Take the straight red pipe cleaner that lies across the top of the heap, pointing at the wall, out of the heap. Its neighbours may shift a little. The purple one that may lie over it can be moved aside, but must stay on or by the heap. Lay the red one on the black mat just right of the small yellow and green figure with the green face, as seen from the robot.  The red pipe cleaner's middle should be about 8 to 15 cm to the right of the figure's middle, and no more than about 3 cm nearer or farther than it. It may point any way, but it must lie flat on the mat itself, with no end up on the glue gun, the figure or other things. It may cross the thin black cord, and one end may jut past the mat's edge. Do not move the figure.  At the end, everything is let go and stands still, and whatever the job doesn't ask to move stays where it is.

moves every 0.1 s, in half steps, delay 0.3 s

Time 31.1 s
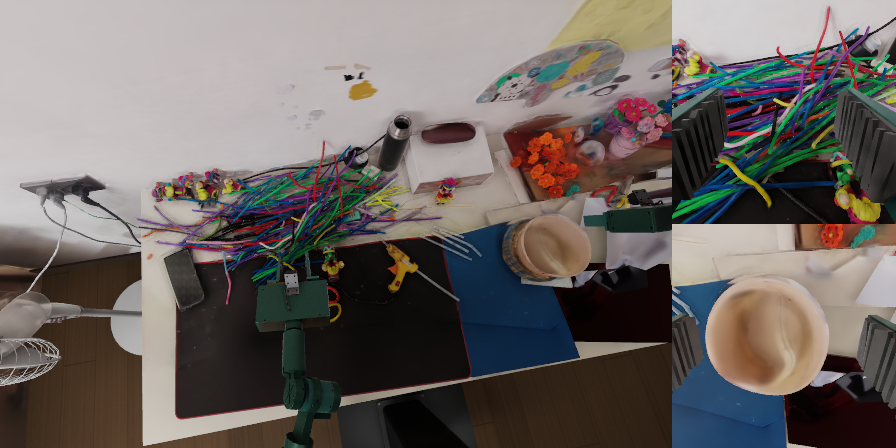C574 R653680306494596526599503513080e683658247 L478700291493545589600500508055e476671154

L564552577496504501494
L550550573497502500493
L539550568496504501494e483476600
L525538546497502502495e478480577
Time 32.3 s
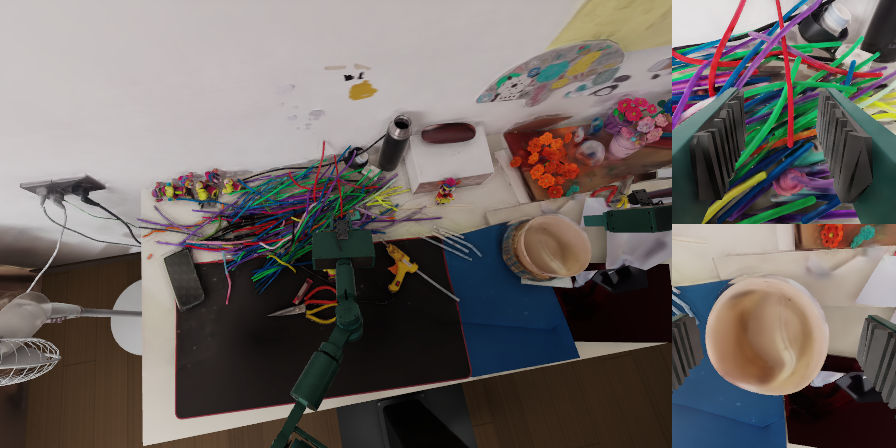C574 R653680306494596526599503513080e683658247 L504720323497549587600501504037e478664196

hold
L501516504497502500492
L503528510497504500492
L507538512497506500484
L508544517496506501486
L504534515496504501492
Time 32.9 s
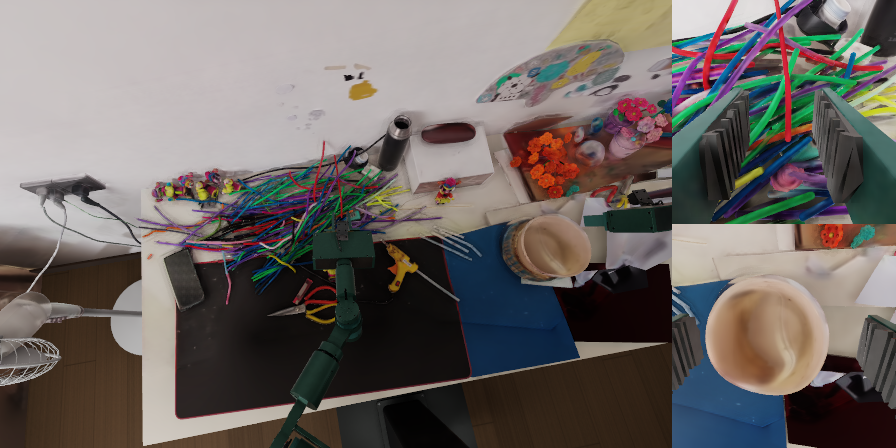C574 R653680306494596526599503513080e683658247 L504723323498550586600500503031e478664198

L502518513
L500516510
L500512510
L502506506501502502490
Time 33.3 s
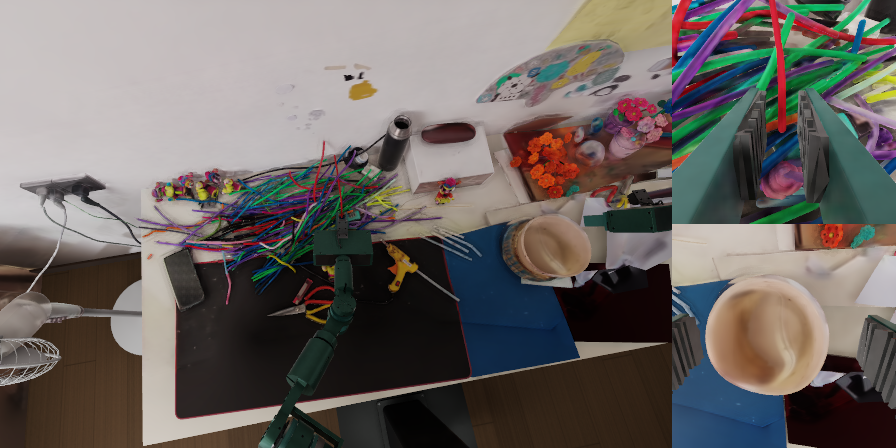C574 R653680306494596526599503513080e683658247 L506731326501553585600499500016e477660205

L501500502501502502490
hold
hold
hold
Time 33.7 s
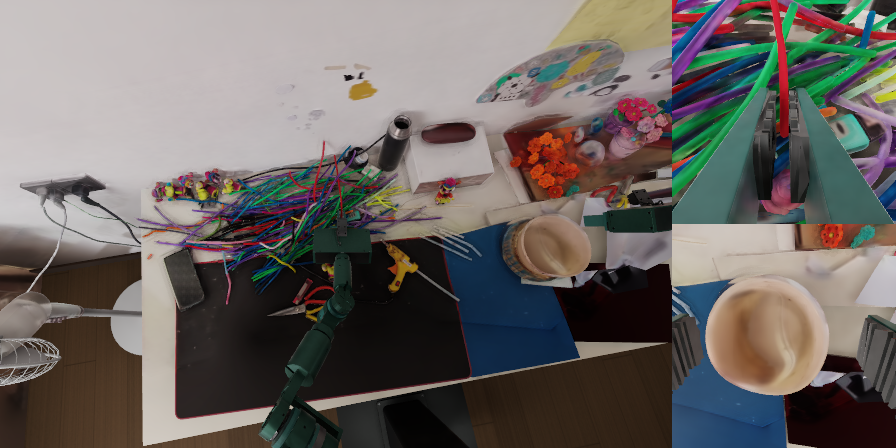C574 R653680306494596526599503513080e683658247 L505733328501552585600500499006e478656210

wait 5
L502486499490500500500
L500474497483500500500
L499474496481498495500
L501476494481498495500
L502488496489496496500
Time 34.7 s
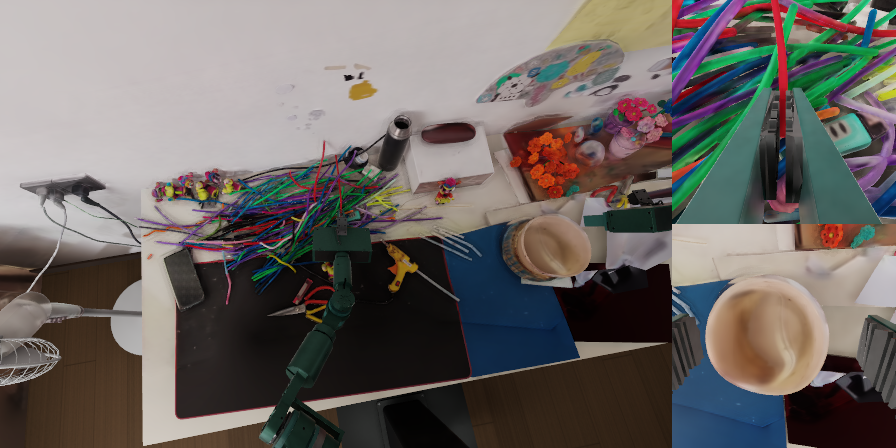C574 R653680306494596526599503513080e683658247 L505732328500556583600503498004e478657209

hold
hold
hold
hold
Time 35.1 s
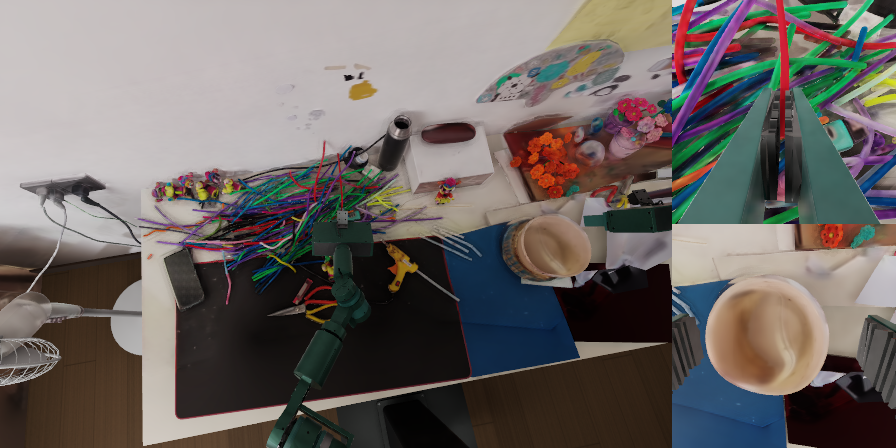C574 R653680306494596526599503513080e683658247 L505727327501563577600501499004e481659206

L501496482497500500500
L501490462494500499500
L503488435489498498500
L504486416486498498500
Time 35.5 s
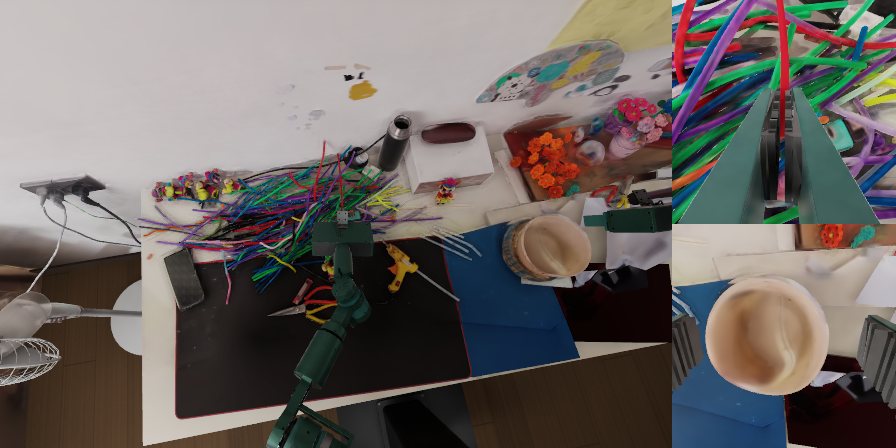C574 R653680306494596526599503513080e683658247 L505727327500564577600501499004e481659204

L512488410486498498500e490528437
L514490409487498500500e483524445
L533496405493494500500
L552500400496488501500
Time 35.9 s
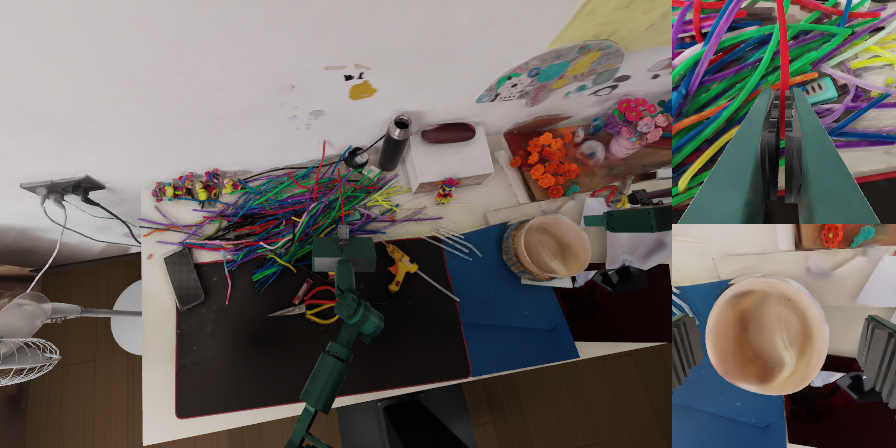C574 R653680306494596526599503513080e683658247 L506723313500570572600500499004e483664192

L564500399497488500500
L565504398500488500500
L560504407500488500500
L553504417498490501500e499500488
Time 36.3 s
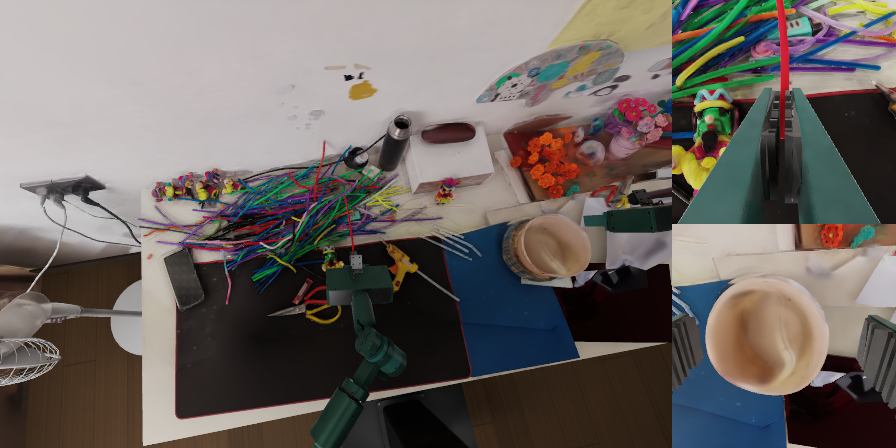C574 R653680306494596526599503513080e683658247 L514722292496573568600500506004e485667179

L533504445500492503500e497500500
L523502467
L509500486
L502500496
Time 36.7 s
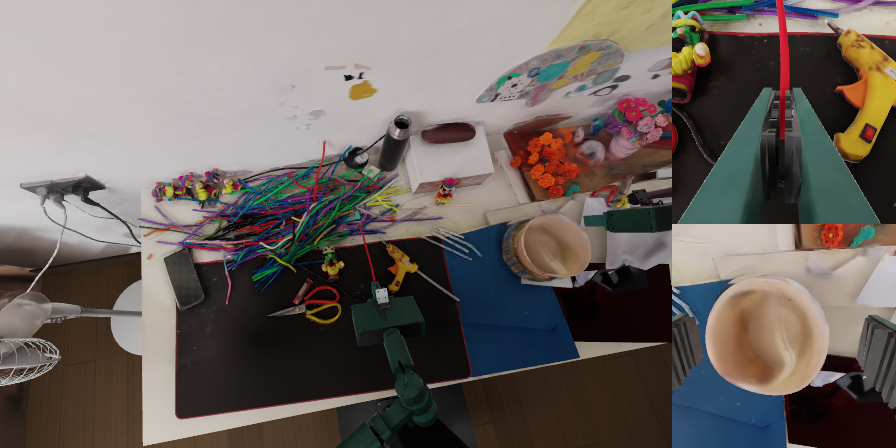C574 R653680306494596526599503513080e683658247 L527723273490573567599499515004e486668172

hold
hold
L500514497499496498500
L502530496496492498500
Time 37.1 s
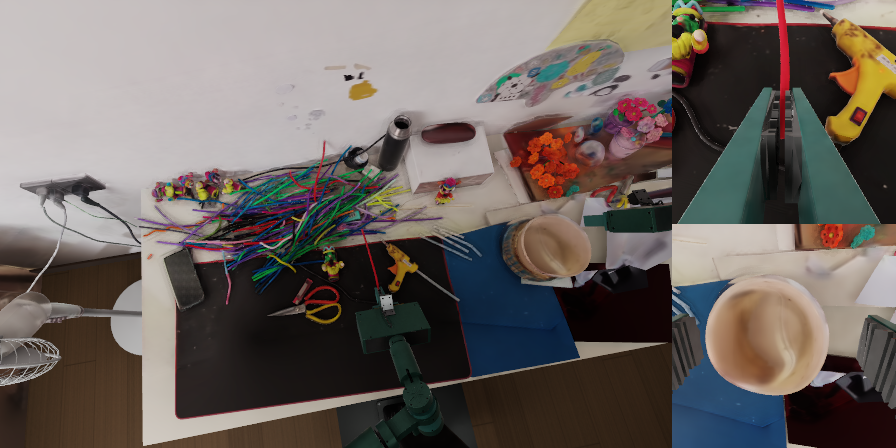C574 R653680306494596526599503513080e683658247 L529723270489573567599500516004e486667172

L505546496494490499500e502494539
L505556496494488499500e503490548
L502542499496492501500
L500528500498496501500
L500522500
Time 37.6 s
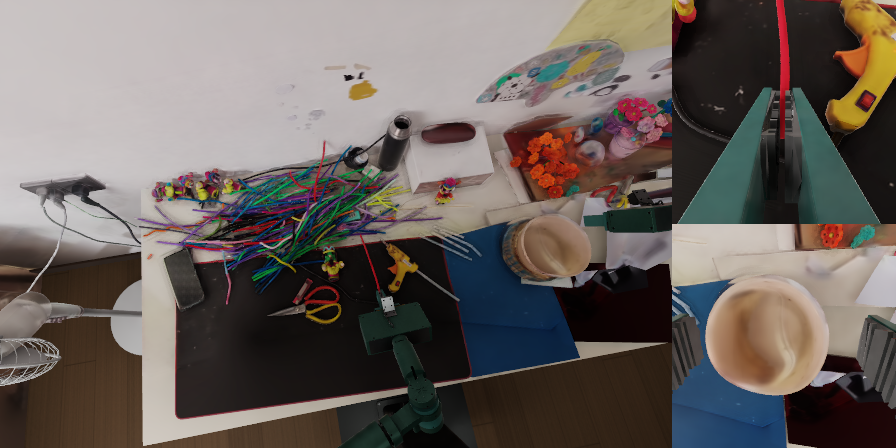C574 R653680306494596526599503513080e683658247 L530731269486575564597499522004e487666176

L500518500e491498522
L500510500e490500520
hold
hold
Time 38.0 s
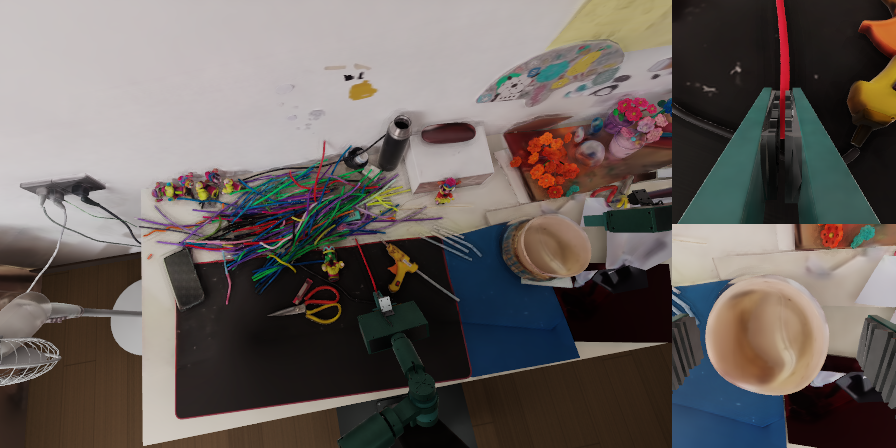C574 R653680306494596526599503513080e683658247 L530737269484576563597500525004e488665180

hold
L502500499500500500509
L500500500500500500509
hold
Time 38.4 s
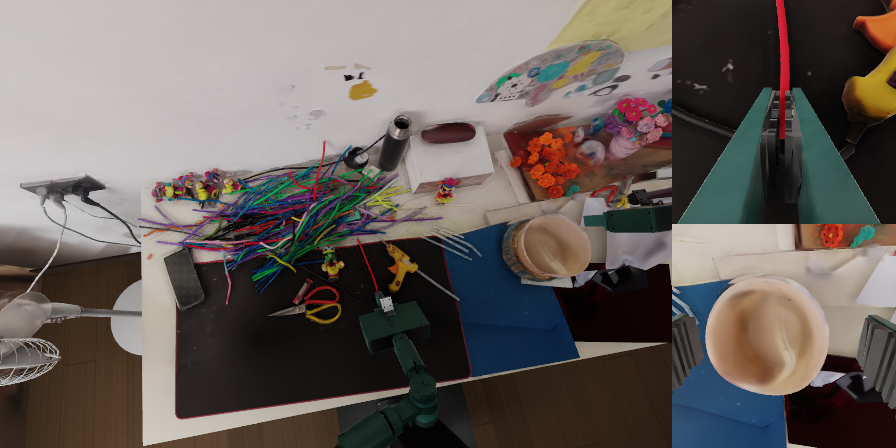C574 R653680306494596526599503513080e683658247 L531738269484576563597500525004e487665182

hold
hold
hold
L500480500
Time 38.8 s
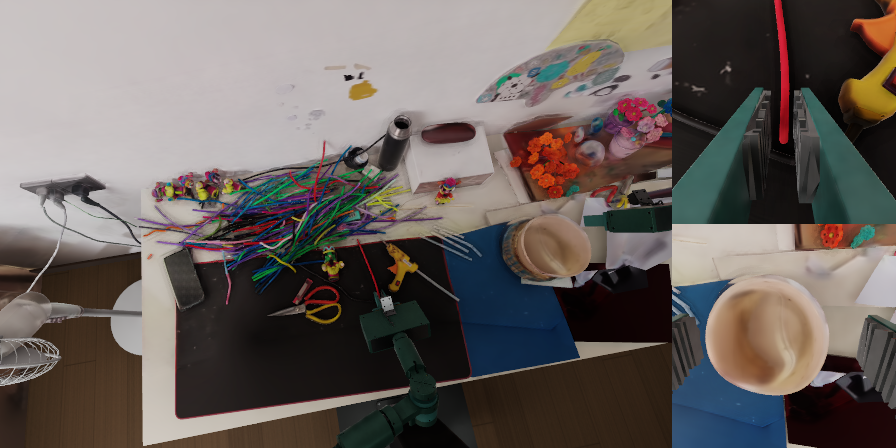C574 R653680306494596526599503513080e683658247 L531737269484576563597499525012e487665182

L500462497
L503442488500498500518
L507428477500498500518e484506505
L511424464499500498531e484506505
L509424458500500500522
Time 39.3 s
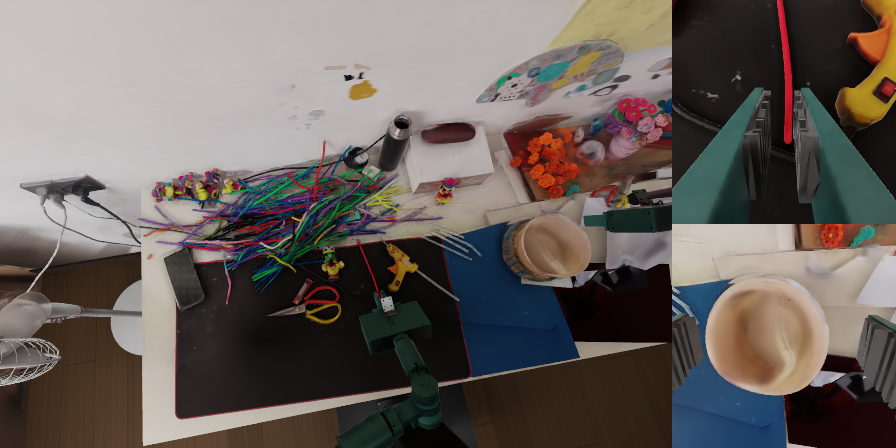C574 R653680306494596526599503513080e683658247 L530732268483576563597500525016e486666182

L508444471502500499521
L504468482500500500510
L503484490e492498516
L502496496e490498520
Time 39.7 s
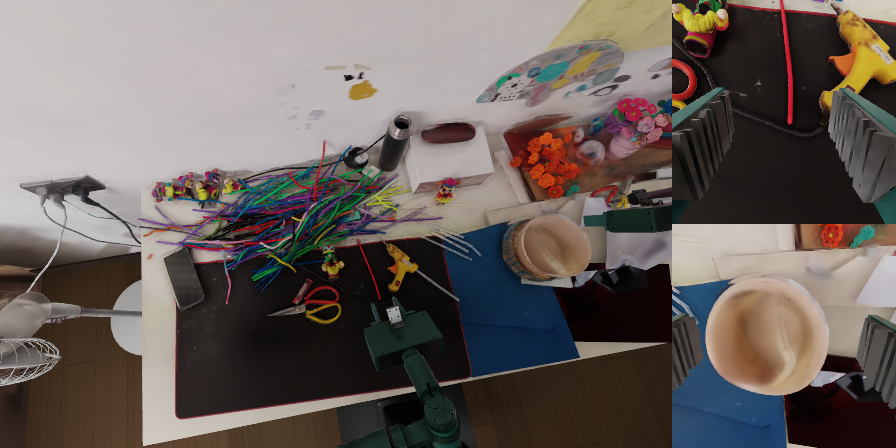C574 R653680306494596526599503513080e683658247 L531716261483576563597500526053e484666181

hold
hold
hold
hold
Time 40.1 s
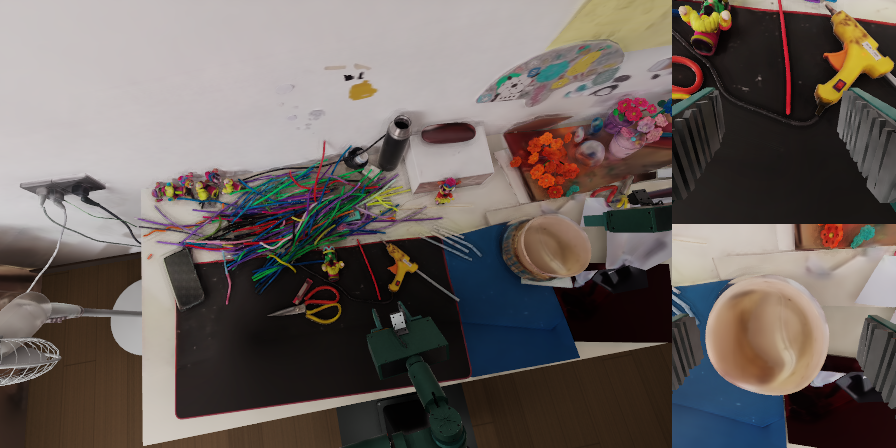C574 R653680306494596526599503513080e683658247 L532714258483576562597500526060e483666182

hold
hold
hold
hold
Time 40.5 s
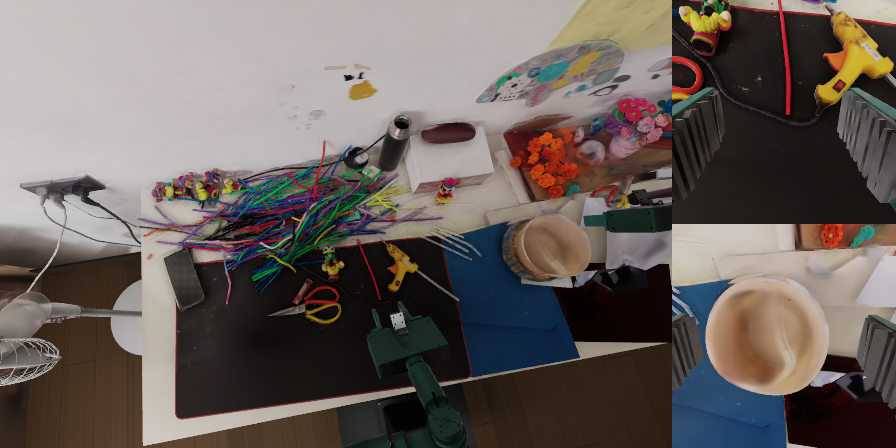C574 R653680306494596526599503513080e683658247 L532714259483576562597500526060e483666182

hold
hold
hold
hold
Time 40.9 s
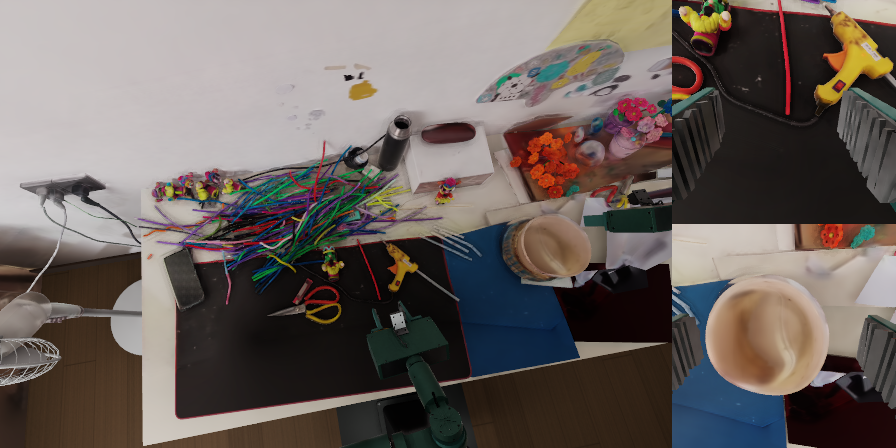C574 R653680306494596526599503513080e683658247 L532714259483576562597500526060e483666182

hold
hold
hold
hold
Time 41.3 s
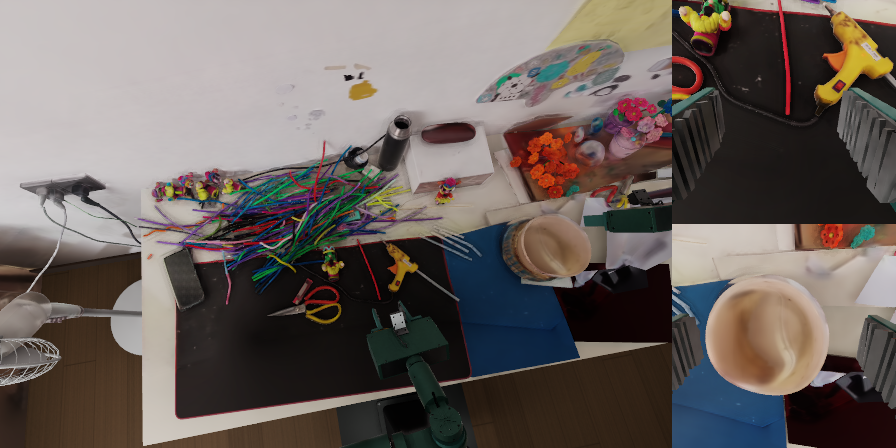C574 R653680306494596526599503513080e683658247 L532714259483576562597500526060e483666182

done
